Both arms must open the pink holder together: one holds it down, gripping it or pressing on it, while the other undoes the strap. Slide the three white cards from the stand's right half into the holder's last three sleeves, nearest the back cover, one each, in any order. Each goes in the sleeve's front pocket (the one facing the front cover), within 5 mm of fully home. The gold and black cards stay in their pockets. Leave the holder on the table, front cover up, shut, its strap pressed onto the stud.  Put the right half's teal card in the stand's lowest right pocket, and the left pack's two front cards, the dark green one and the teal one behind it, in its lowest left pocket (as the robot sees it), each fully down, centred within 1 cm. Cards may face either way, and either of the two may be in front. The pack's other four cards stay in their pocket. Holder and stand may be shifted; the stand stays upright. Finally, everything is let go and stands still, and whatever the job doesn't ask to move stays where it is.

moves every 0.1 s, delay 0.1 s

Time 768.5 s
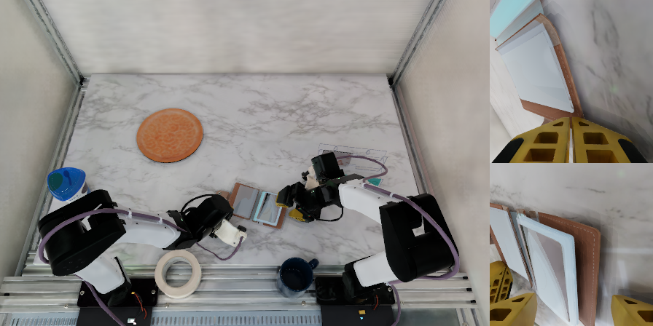C559 R533732353439578510573561469050 L495736355540572557448569450000

R497500500 L493515490494503506500
R492500501 L492515491494503506500
R489500502 L492515491494503506500
R488500504 L492515491494503506500
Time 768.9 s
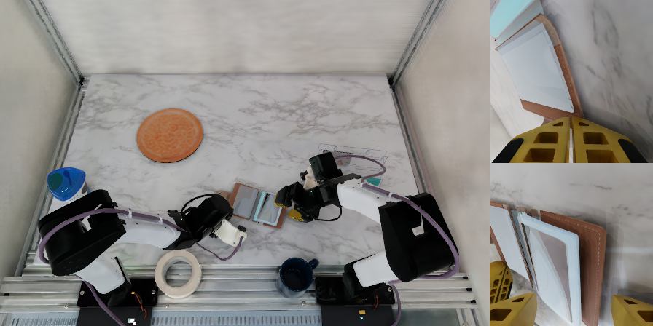C559 R531732353439579509574560469050 L495736355540572557448569450000

R489497506503501501500 L493515491494503506500
R488494507506501501500 L492515490494503506500
R487487508511501503500 L492515490494503506500
R485481508516500505500 L492515491494503506500
